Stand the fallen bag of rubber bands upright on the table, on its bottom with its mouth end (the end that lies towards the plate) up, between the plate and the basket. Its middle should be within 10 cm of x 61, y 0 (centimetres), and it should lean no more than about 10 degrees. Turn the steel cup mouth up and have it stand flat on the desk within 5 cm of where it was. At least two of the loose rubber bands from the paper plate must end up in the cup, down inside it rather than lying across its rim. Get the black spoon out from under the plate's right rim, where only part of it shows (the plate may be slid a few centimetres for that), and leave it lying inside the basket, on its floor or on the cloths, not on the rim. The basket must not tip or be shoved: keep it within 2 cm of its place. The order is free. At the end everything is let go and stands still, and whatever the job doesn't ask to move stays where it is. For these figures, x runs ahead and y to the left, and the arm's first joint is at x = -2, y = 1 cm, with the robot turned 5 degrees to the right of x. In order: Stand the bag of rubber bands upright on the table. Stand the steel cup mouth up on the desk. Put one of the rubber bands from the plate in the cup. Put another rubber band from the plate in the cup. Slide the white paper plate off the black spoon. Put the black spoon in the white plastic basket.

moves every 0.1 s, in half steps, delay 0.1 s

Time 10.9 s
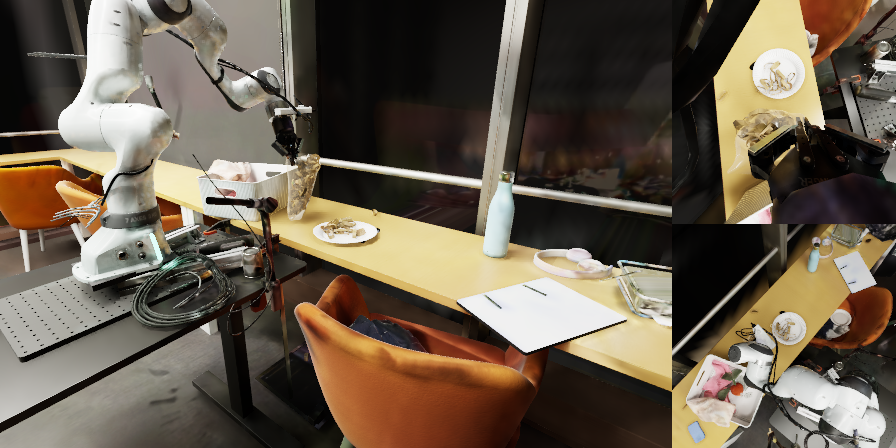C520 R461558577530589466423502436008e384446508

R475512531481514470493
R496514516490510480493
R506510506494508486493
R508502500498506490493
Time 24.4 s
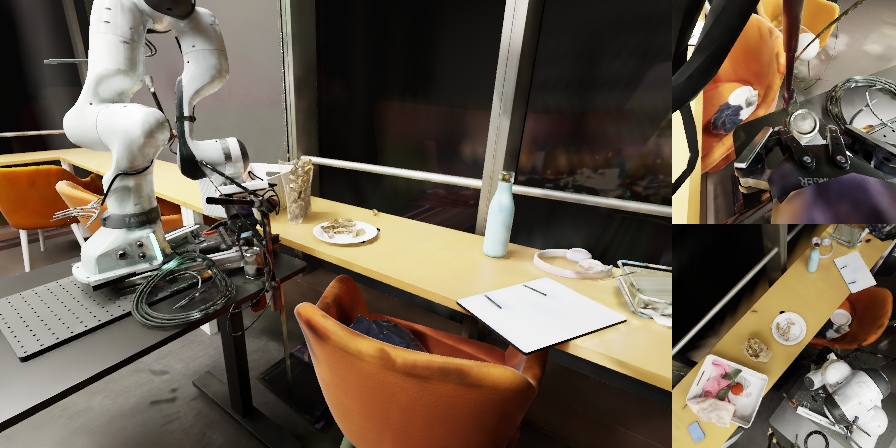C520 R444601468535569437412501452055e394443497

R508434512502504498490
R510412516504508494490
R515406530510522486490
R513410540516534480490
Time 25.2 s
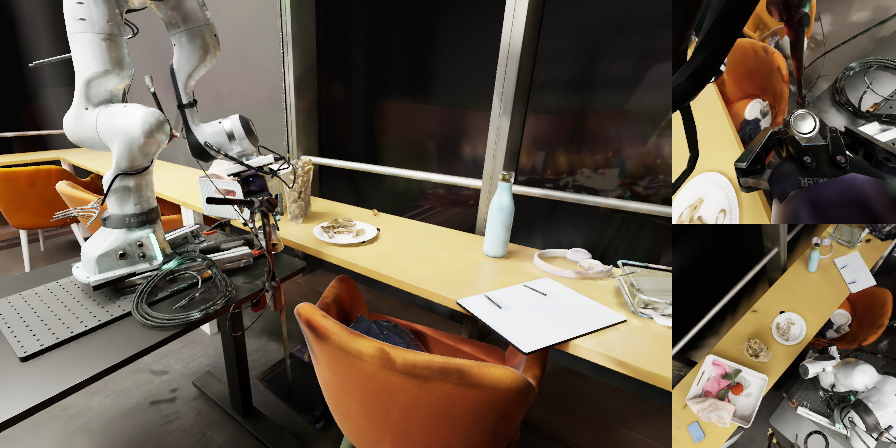C520 R454586478530572438405525483055e389437480

R608482594528612417490
R618496583524616413490
R625512565520618412490
R629524555520620412490
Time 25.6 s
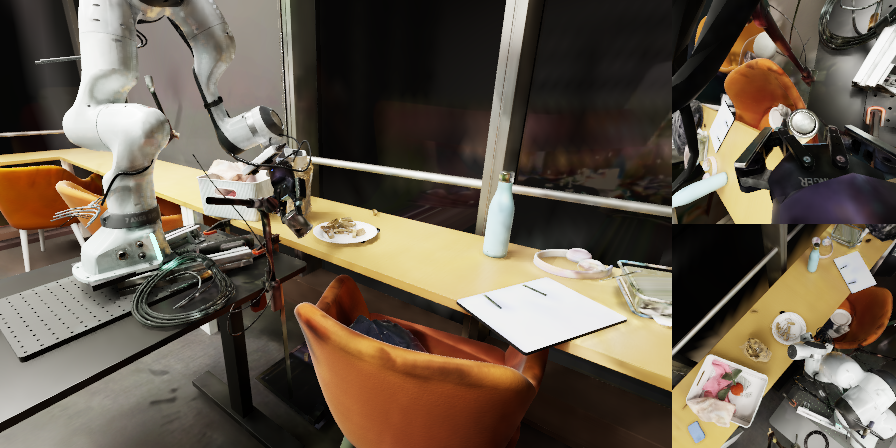C520 R471582491523574437430558543055e392441493

R633534543518618410490
R639540533518618408490
R643544529518616406490
R645544529518614402490e566622603
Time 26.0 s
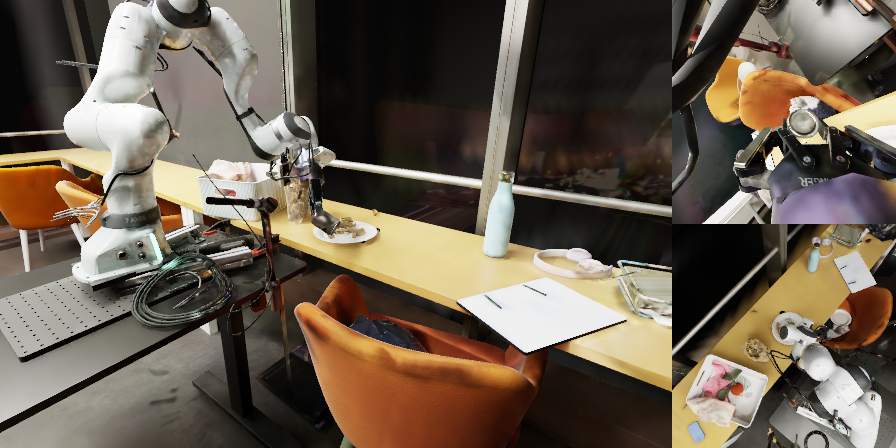C520 R490586496517574434500567575055e399453511

R647544533518610402490e568628589
R647546537518606404490
R639544539518596414490
R631542539514586422490
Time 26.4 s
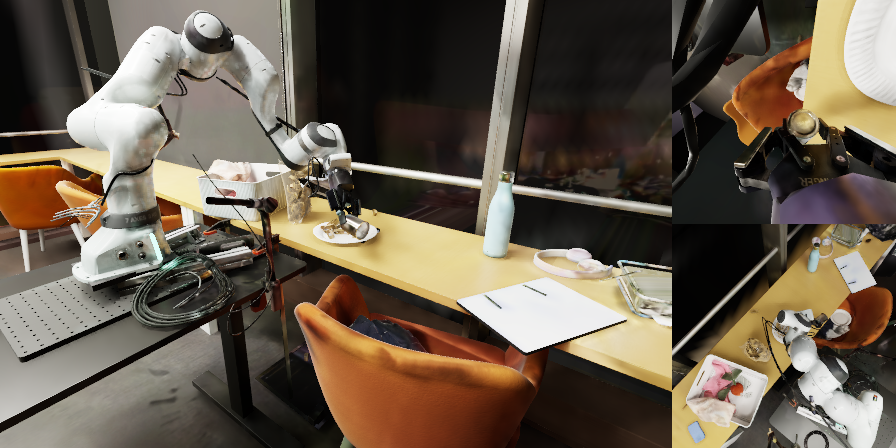C520 R512591498516573434569539561055e409470523

R611544536511574438490
R593546536509564448490
R561560535505544466490
R539570531504530480490
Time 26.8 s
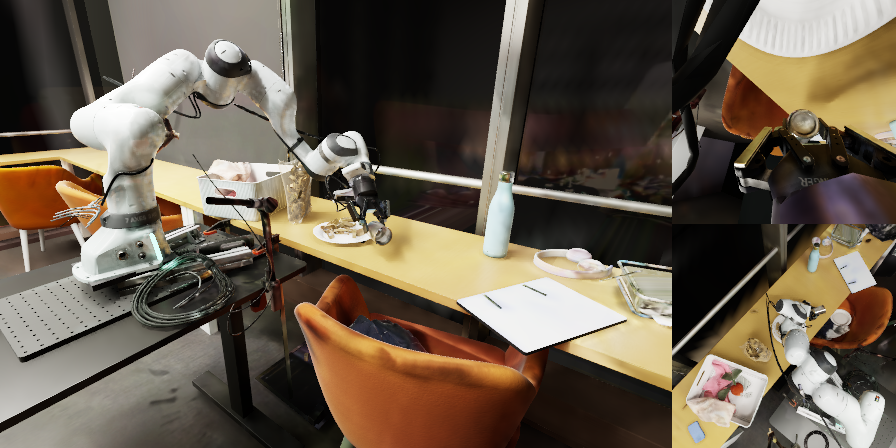C520 R531598500518572433594506532055e418487527

R513564530502518494490
R497556528502512500490
R487540528502508504490
R483528530502508506490
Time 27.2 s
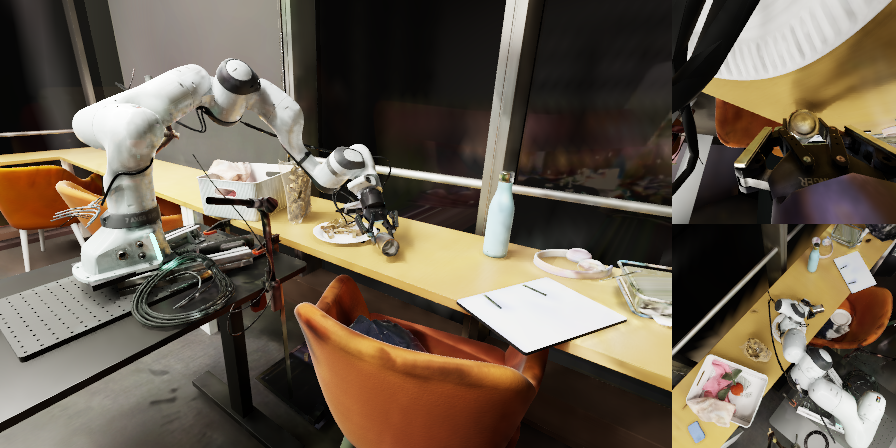C520 R536607500519571432597498525055e423498528

R481518530504506506490
R481512528504506506490
R479508526504506506490
R479508526504506508490
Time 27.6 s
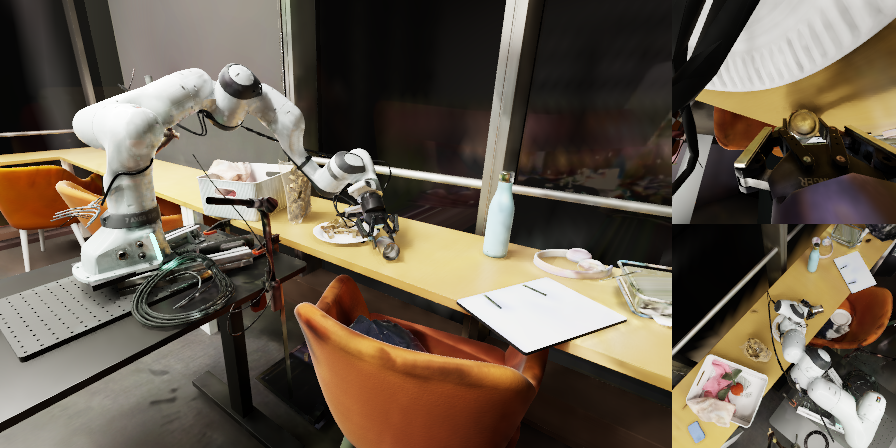C520 R537609500519570431597498525055e424500528

R479508526504506508490
R477506527504506508490
R477506527504506508490
R477504527504506508490
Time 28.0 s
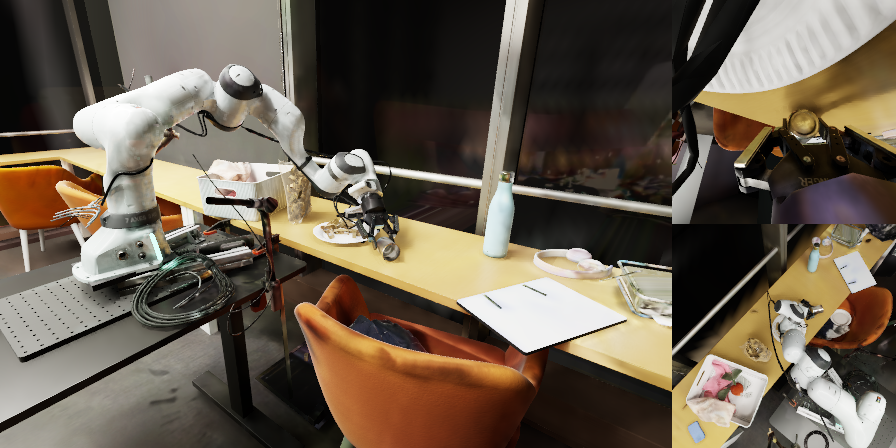C520 R537610500519570431597498525055e424501528

R477504527504506508490
R478502522504506506490
R484500514502504504490
R488500506
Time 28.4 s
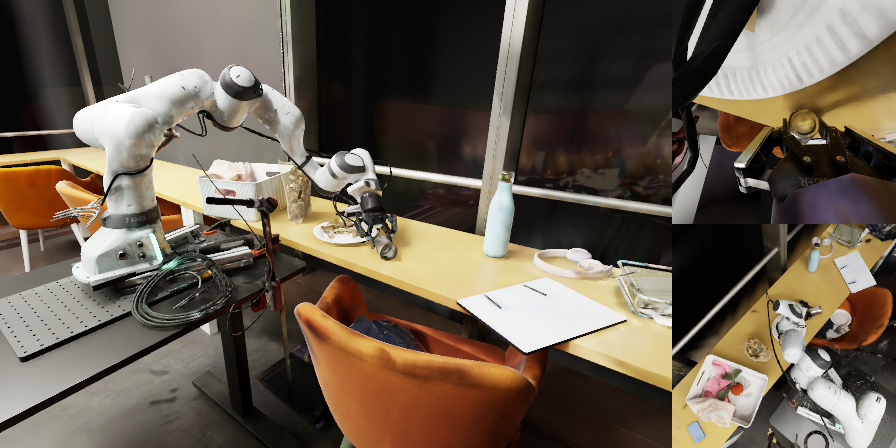C520 R535610503517571432597499523055e424501528

R492500502
R494500500
R494500500
R494500500
R494500500
R494500500
R496500500
R496500500
R496500500
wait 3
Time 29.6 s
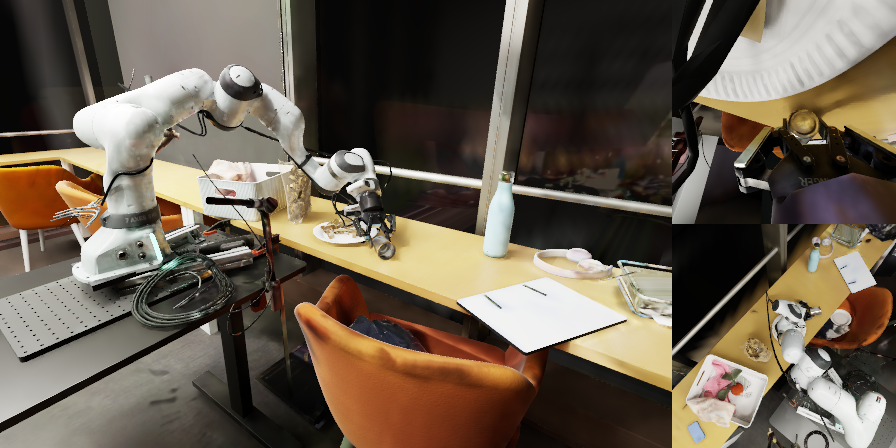C520 R534610504515572432598500522055e424501528

R498500498500500502528
R500500498500500500528
R500500498500498500528
R504498498500498500521
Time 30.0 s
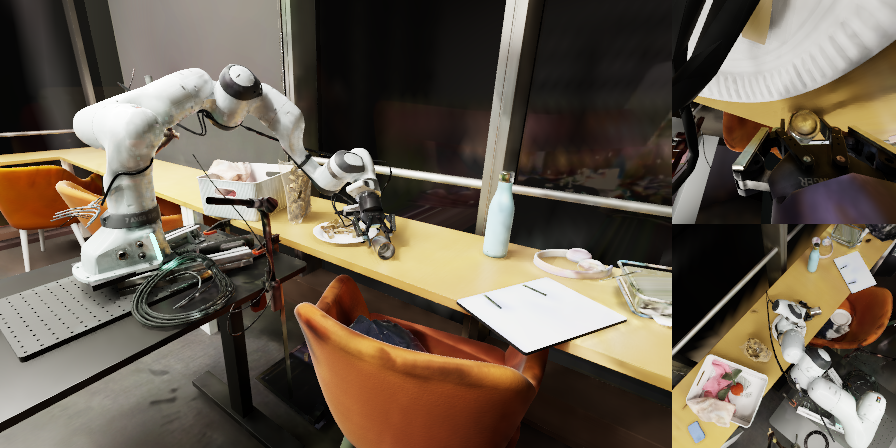C520 R533611504515572432598500522067e424501528

R506494498500498500512
R508494500
R508494500
R506496498
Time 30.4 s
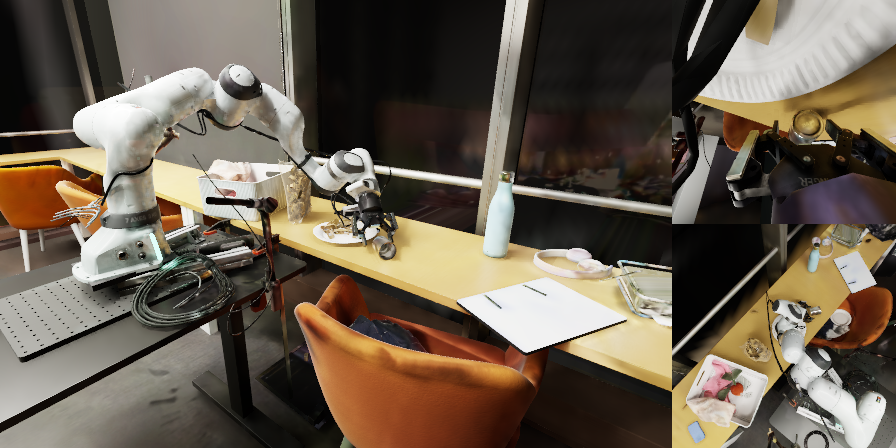C520 R533611504514572432598501522083e423500528

R506498498
R506500496
R504500498
R504500498
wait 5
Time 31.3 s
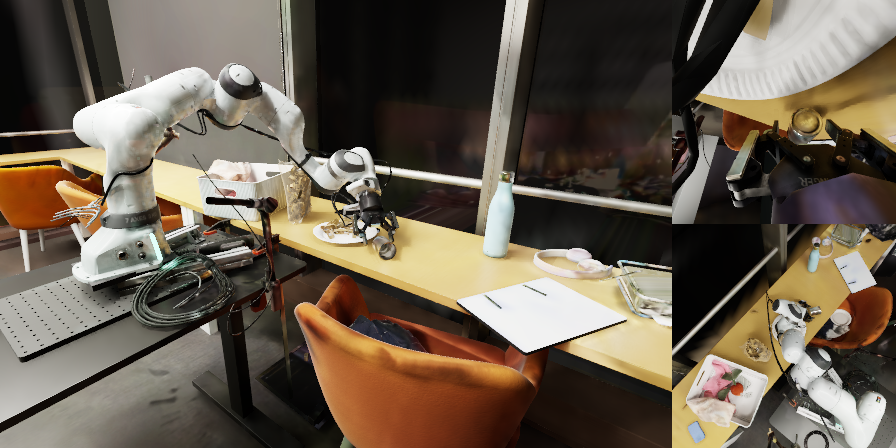C520 R534610504515572432598501522083e424500528

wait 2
R502502500504500500500
R502500498508500502500
R500498498518500504500
R496496498528502507500
R492492500546502511500
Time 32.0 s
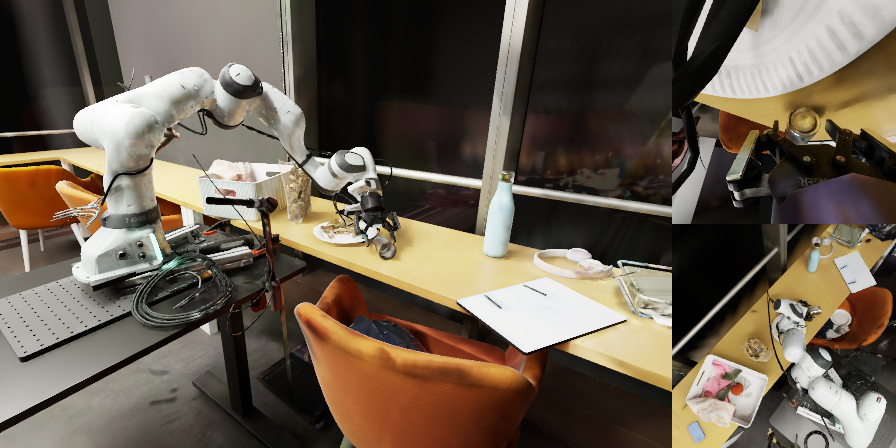C520 R535611503516574435597500523083e425499527

R488486504560502517500
R486482504574502520500
R482476506585502522500
R482474506593502522500
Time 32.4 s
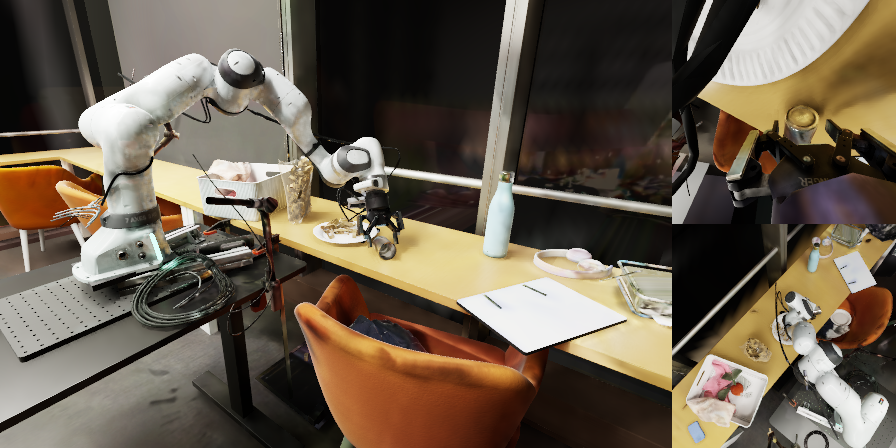C520 R537611502510590457597500523083e430489517

R482474506597502522500
R482476506599502522500
R484480506599502522500
R482490506599500524500
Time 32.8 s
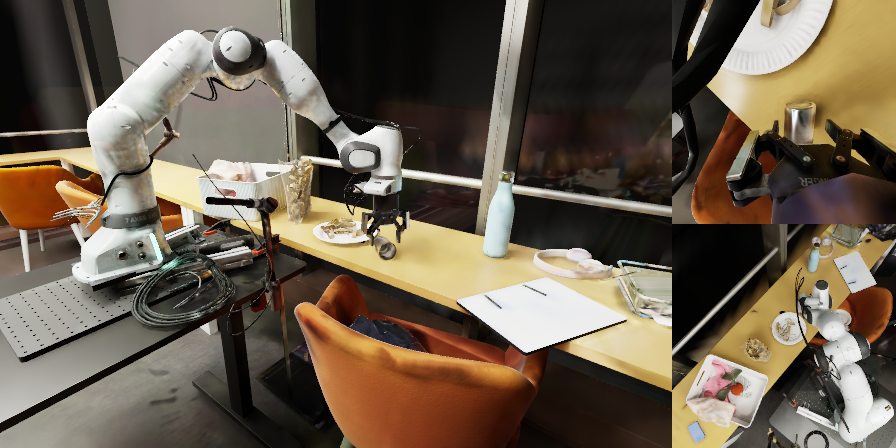C520 R537608500500600504597499522083e438478494

R484496510599498526500
R492502514597498524500
R502510514595500524500
R508522516578500520500
